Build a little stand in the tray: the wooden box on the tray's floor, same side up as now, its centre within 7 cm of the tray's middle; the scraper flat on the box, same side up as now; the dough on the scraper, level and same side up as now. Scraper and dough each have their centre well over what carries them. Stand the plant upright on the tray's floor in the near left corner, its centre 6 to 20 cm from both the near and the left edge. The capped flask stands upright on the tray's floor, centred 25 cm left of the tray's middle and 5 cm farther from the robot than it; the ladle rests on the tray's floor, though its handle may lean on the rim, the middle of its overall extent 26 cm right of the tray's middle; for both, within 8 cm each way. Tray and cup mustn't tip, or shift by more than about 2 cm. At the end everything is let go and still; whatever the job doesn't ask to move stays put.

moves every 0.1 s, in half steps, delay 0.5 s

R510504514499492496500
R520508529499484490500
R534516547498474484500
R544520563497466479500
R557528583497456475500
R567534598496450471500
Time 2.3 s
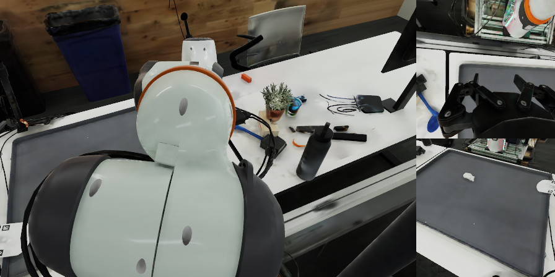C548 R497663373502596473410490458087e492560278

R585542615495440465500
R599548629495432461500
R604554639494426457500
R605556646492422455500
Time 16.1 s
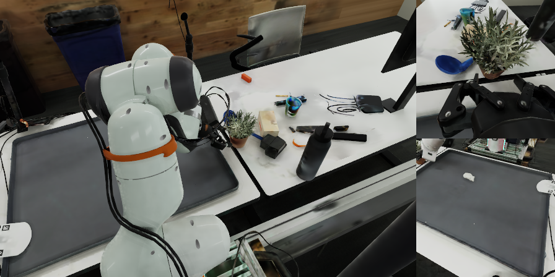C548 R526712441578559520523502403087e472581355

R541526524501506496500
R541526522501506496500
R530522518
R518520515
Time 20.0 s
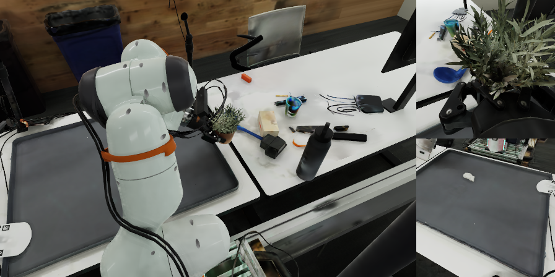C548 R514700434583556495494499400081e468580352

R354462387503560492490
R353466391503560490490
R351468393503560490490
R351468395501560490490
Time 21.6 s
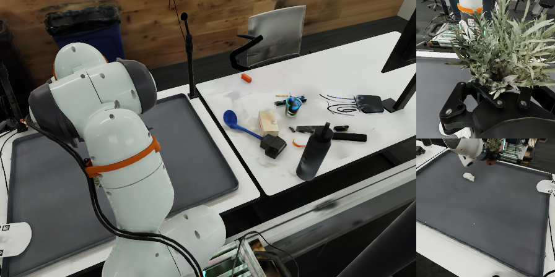C548 R416694368524555420405496468081e451580346

R412502403502544488490
R444514426501534490490
R465520443501526490490
R485528460501518492490
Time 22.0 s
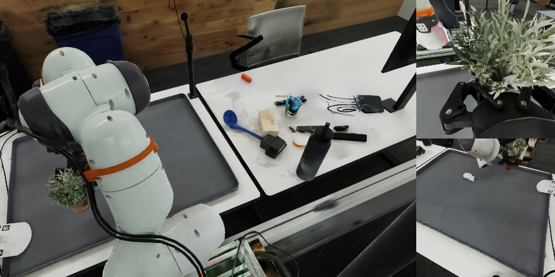C548 R390696353500554416400496497081e448579342

R494536469499514492490
R501542476499510492490
R503546480499506494490
R504534482499504494490
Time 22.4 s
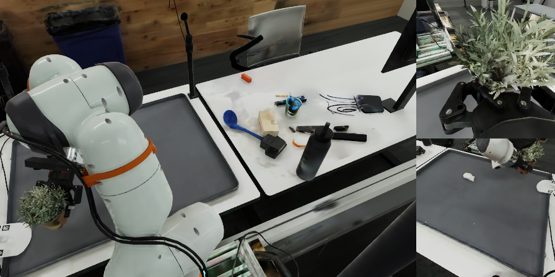C548 R377701343486555417401497515081e446578340

R504522482
R502510486
R500504488
R499494490
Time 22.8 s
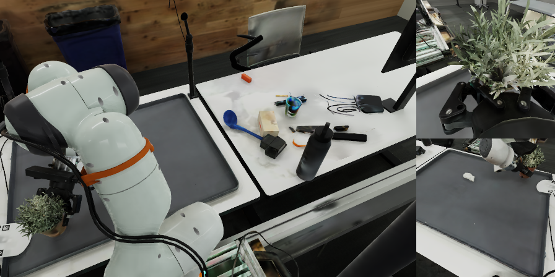C548 R375709341483555419402499520081e444580341

R497494490
R497494490
R497494490
R497494490
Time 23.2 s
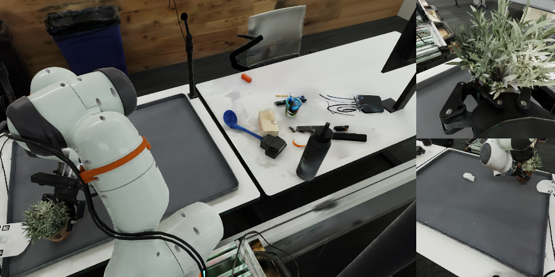C548 R376714341483555418402500521081e442583343

R497494490
R497494490
R499494490
R499494490500498500514
R499494490500498500507
R499494490500498498507
R503494492
R506496497
R506496499
R506494499
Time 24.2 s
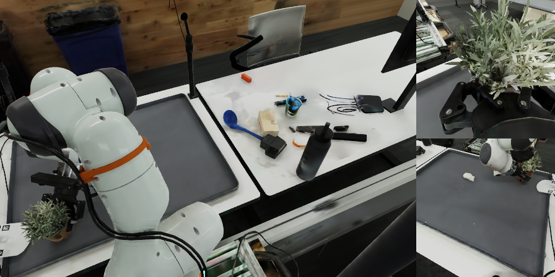C548 R375714340482555418402500521085e442583343

R506494499
R504492499
R505492497
R505492497
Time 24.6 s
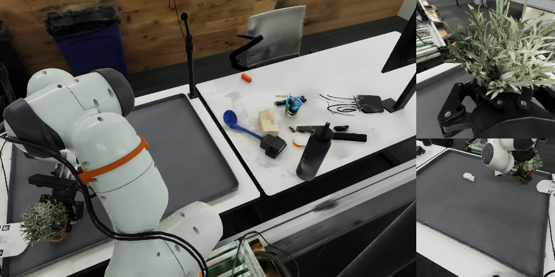C548 R375714339483555418402500520087e441583342

R510488515496500497500
R515484534
R518476561
R521470584
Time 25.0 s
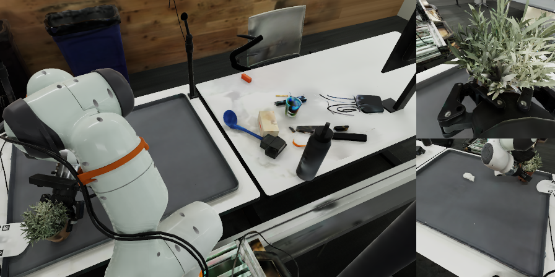C548 R375714340483556418402500520087e442582342

R527464597500496498500
R531462601504496501500
R550470594506496499500
R567478586510496497500
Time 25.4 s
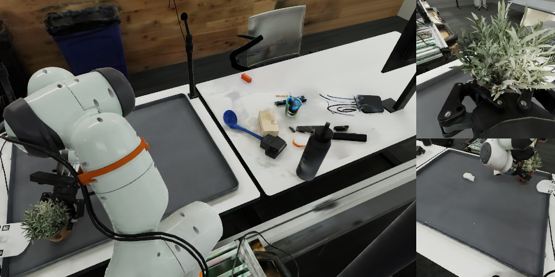C548 R377712342483554418402501521087e443582342

R598490584517496496500
R621500587522494499500
R647502589524492499500
R664502587526492500500
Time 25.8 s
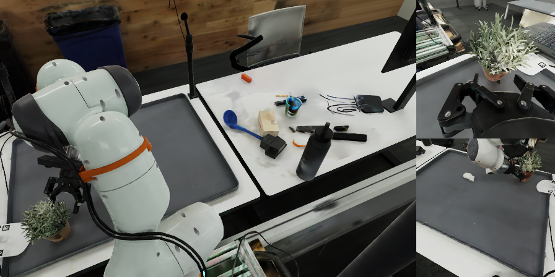C548 R381705356483555418402500521087e446582344

R672502588528492502500
R672504586530490502500
R670504586530490500500
R668504586530490500500
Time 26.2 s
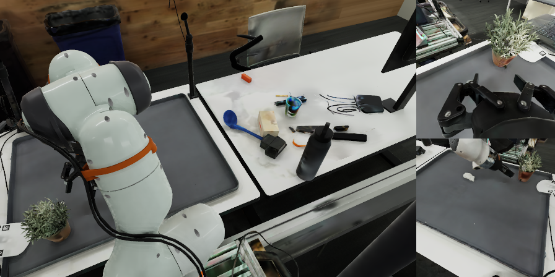C548 R396704369485562423402501520087e451579344

R665504591528488500500
R664504597528488500500
R666508599526486500500
R668514602527486498500
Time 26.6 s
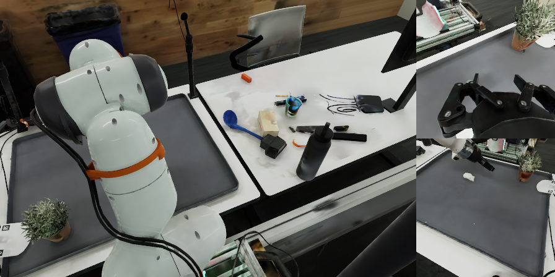C548 R422703383487571431402500518087e459575343

R668512604527486498500
R669510606527486498500
R669510606527486498500
R671510608527486496500
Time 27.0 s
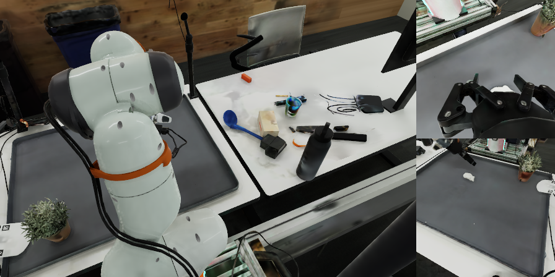C548 R447702396490580440401499516087e466572343

R671514610527486496500
R668516612527486498500
R668518614527486498500
R670520614527486498500
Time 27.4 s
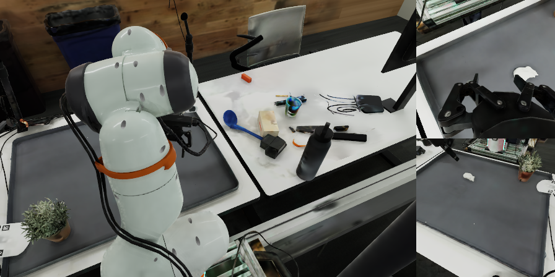C548 R472701409492587451401498513087e472572344

R672520614527486496500
R674520615525486495500
R670522618527486498500
R667522622526486500500
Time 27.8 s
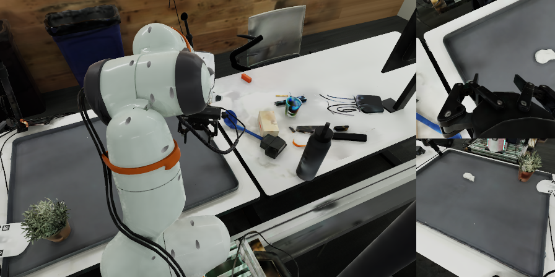C548 R496699423493593464401496511087e478574347

R669524622527486498500
R671524622527486498500
R664526617525486497500
R656526612522486499500
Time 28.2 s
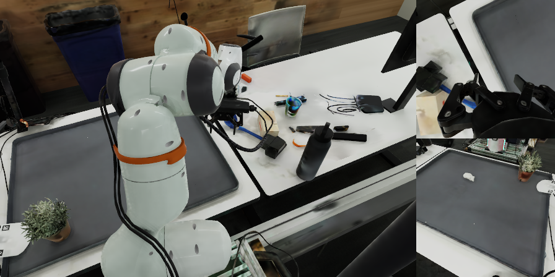C548 R521698436495597476400497508087e484578353

R638528602520486501500
R619530591518488500500
R589530573512488500500
R567528560510490501500
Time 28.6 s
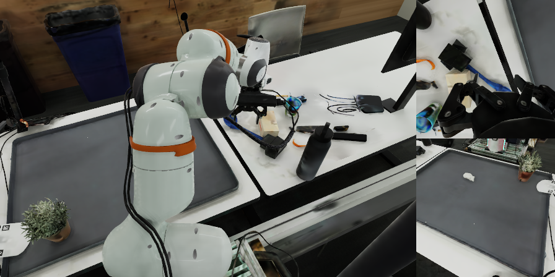C548 R546697450497599489400497505087e493586359

R539526540504490499500
R525522524503492496500
R514522514500492498500
R511520510500494498500
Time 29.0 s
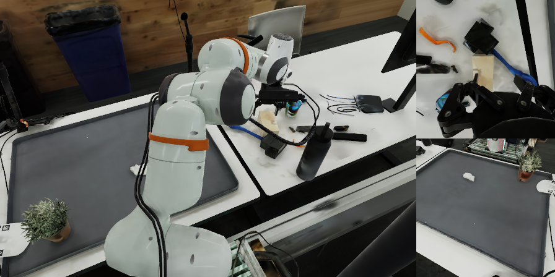C548 R564697460499600499400499503087e501595364

R511522510500494498500
R511522510500494498500
R511522510500494498500
R511522510500494498500
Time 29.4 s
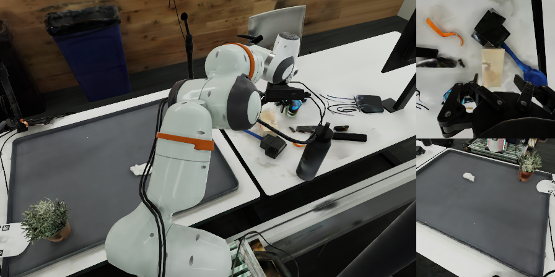C548 R568697464500600500400500502087e505600366

R511520510500494498500
R511516508
R511510506
R510504503
R506498503
R502496500
R498496500
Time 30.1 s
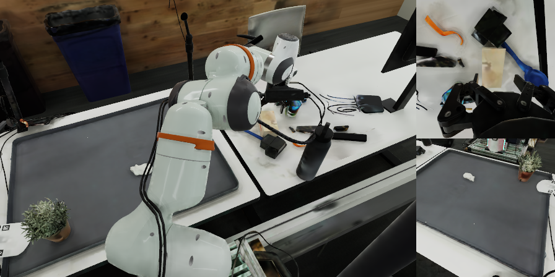C548 R568699464500600500400500500087e505601367

R496498497
R496500497
R496500497
R498498498
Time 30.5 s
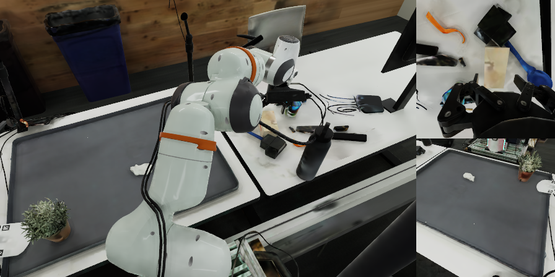C548 R570700465501600501400501499087e506603367

R499498496
R499498496
R499498496
R499498496
R499498496
R499498496
R499498496
R499498496
R497516494
R493532491
R493552493
R492566497
R496570501
R499570506
R501564508
R501556510
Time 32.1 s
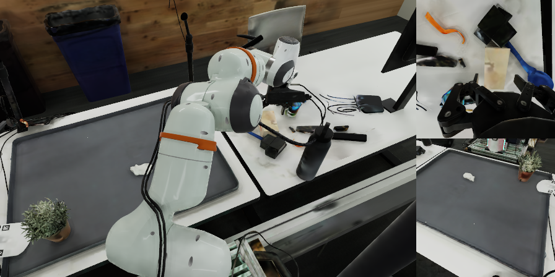C548 R570703464500600500400500499087e506603367

R501538510
R503524510
R502512512
R502508512
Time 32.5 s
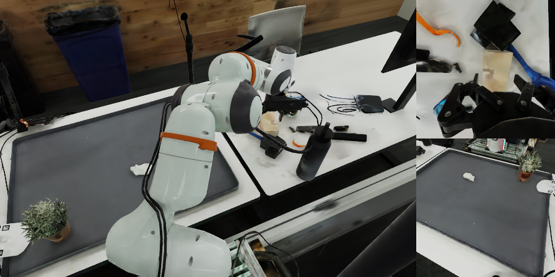C548 R569712463501600499400501499087e506605368

R502508512
R502508512
R503508510502500502460
R501508510502498502460
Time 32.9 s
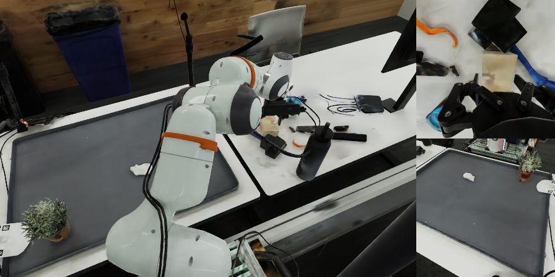C548 R569716462501600499400501499087e506607369

R503506508502498502460
R501504506502498502460
R501502504500500502460
R500502502500500502460
R498502500498500502460
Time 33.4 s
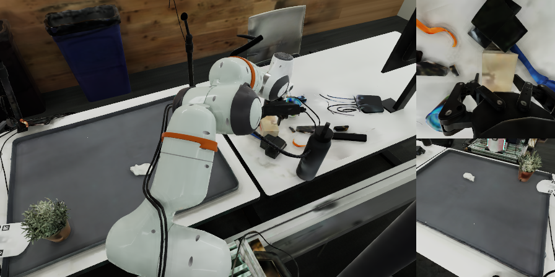C548 R569716463501600500400501499074e506608369

hold
R496502497
R497502495
R497502495
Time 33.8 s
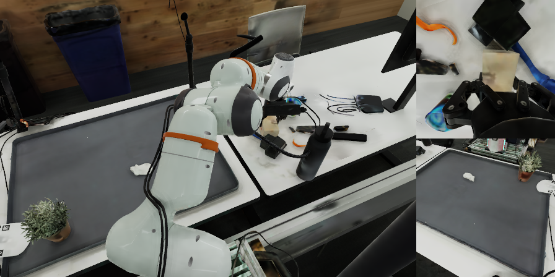C548 R569717464500600501400500499067e507609370

R497502495
R497502495
R497502495
R497502495
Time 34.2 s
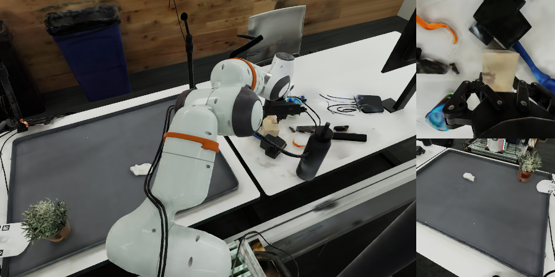C548 R569716464500600501400500499067e507609370

R497502495
R496502497
R496502497
R498502498
R498484498
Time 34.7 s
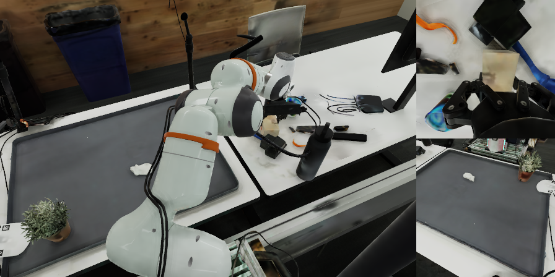C548 R569716464500600500400500499067e507610370

R498464498
R498428498
R500392500
R481366493
R462352485503500494490
R412374464503498494490
R368404444501496494490
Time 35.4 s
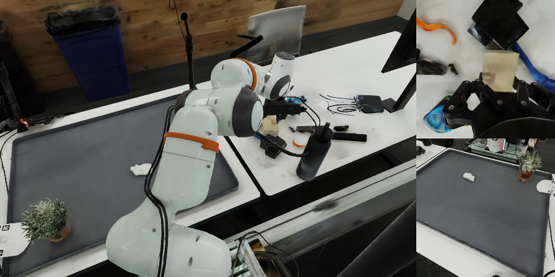C548 R568716464498600499400498498067e507608369

R333432425501496494490
R318446417501496492490
R315452408503498492490
R319452405505498493490
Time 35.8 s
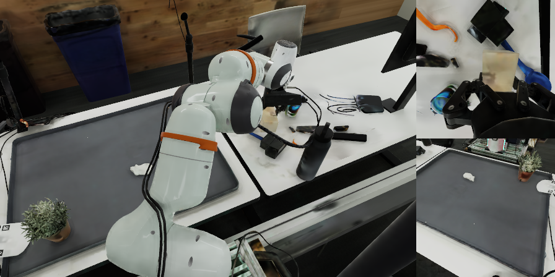C548 R563701465497600500400497496067e503601366

R323452403507498495490
R327452406507498495490
R327456408509498495490
R326460414509498495490
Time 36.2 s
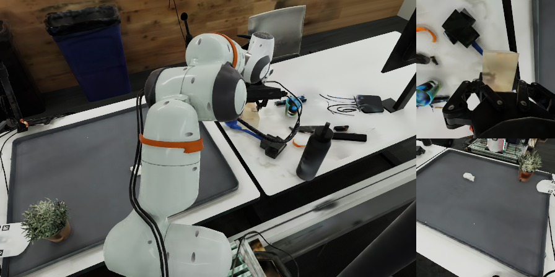C548 R536696459497600498400497491067e492586359

R324466417509496495490
R325470420510496497490
R327476424510496497490
R328480426510496497490
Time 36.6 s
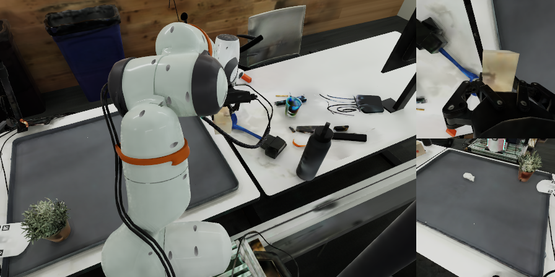C548 R508693449498600496401498487067e482574348

R332484429510498497490
R332488433510498497490
R333492435510498497490
R333496437512496498490
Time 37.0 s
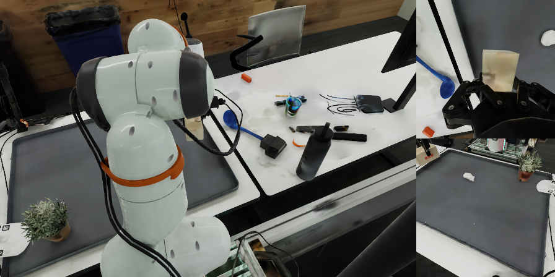C548 R479692439499600496401498483067e476568338

R334498441512496500490
R334500443512496500490
R344502448510498499490
R353504456510498499490
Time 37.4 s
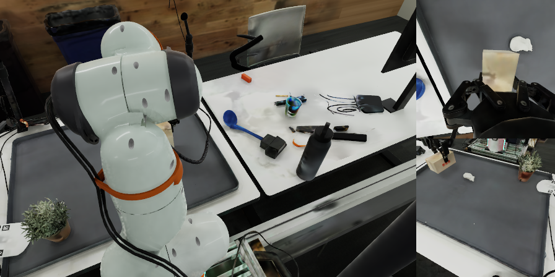C548 R450693429499600495402498479067e471565332

R381516472510498499490
R403524487510500499490
R435538501510502499490
R458548510510504499490
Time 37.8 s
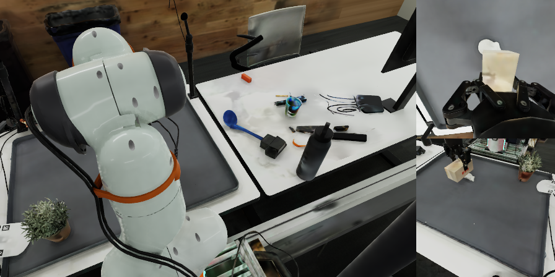C548 R422695418500600496403499475067e466565330

R477552517508504499490
R487554520508504501490
R493540521510504501490
R493528519510504501490
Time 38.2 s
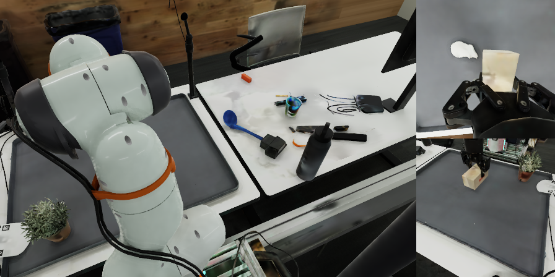C548 R405700411500600497404499472067e460567331

R493514519510504501490
R493506519510502501490
R494496517510502501490
R493494519510502501490
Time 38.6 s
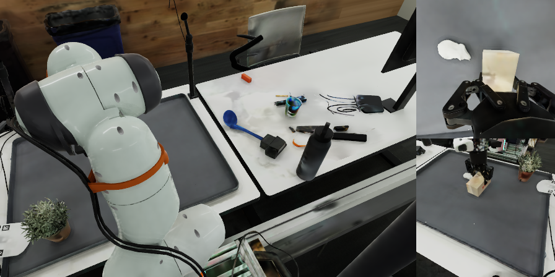C548 R403710411500600496404499472067e456571336

R493494519510502501490
R493494519510502501490
R493494519510502501490
R493494519510502501490
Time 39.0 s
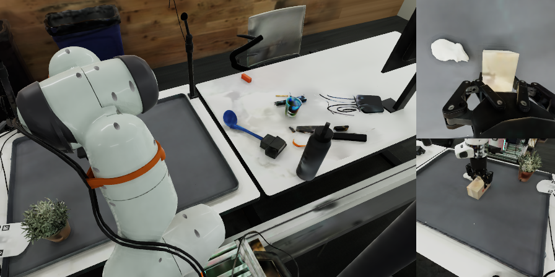C548 R403713410501600496404500472067e454573338

R496494514508502501490
R499492508
R501492504
R504492501
R504494499
R505494497
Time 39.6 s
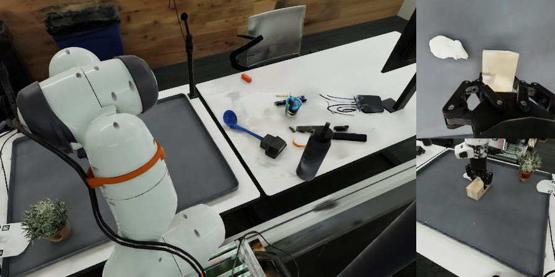C548 R402714412500600499404500472067e454573338

R503494496
R503494496
R503494496
R503494496
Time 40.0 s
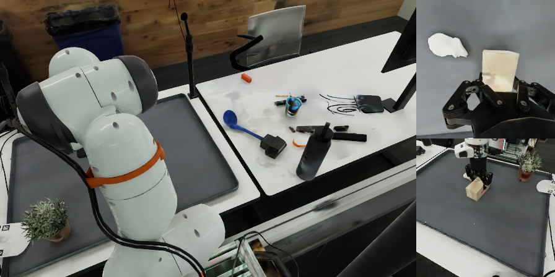C548 R402713413500600501404500473067e454573338

R503496494
R505498495
R505500493
R505502493
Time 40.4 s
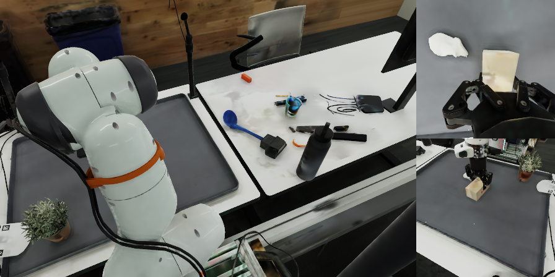C548 R402713413500600501404500473067e454573338

R503500494
hold
hold
hold
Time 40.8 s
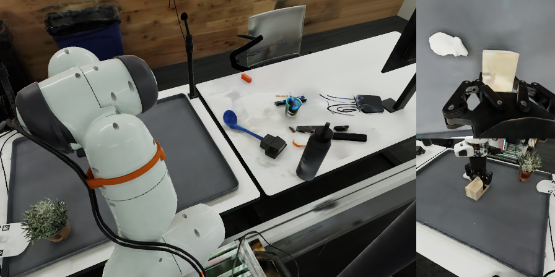C548 R402713413500600501404500473067e454573338

hold
hold
hold
R500508500
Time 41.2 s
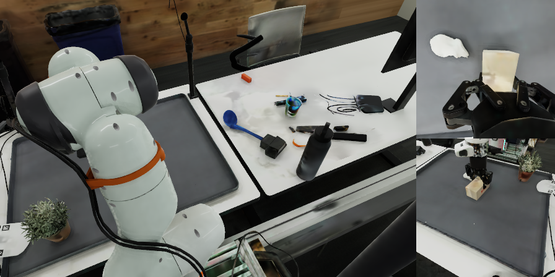C548 R402713413500600501404500473067e454572337

R500514500
R500512500
R498512502
R497510504
R497510506
R497508506
R497508506
R497508506
R497508506
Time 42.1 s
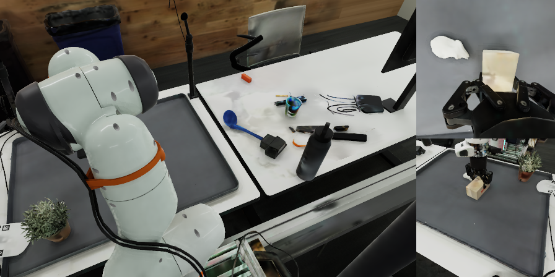C548 R403713412500600500404500473067e454573337

R495508505
R495506507
R495504507
R495504507
R495504507
R495504507
R495502507
R495502505
R497502504
R498502502
hold
R498502502500500500520
